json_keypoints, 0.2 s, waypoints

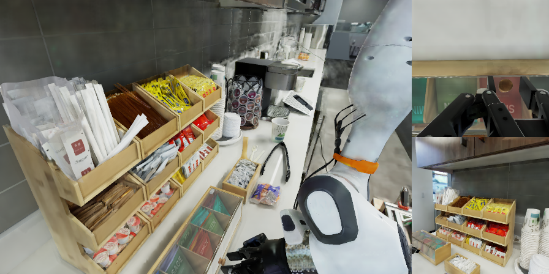R 461 285 47, 76 5 -65, -5 100 2, 36. Camera 362 608 571, 42 -77 -48, -87 -49 3
{"arm": {"points": [370.9, 278.9, 125.3, 462.9, 257.6, 46.2, 460.0, 313.1, 47.5]}}

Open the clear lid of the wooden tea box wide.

{"arm": {"points": [382.2, 283.3, 117.0, 475.5, 260.3, 39.8, 472.6, 316.0, 39.9]}}
